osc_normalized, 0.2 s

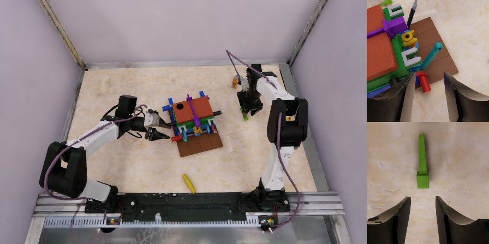R 390 -292 51, 17 3 -99, 23 -97 1, 33. L 253 68 143, -6 -96 -27, -99 9 -12, 39. Camera -159 -17 945, 49 3 -87, 0 -100 -3

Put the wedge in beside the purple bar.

[0.008, 0.002, -0.044, 0.005, -0.011, 0.006, 0.24, 0.000, 0.000, 0.000, 0.000, 0.000, 0.000, 0.07]
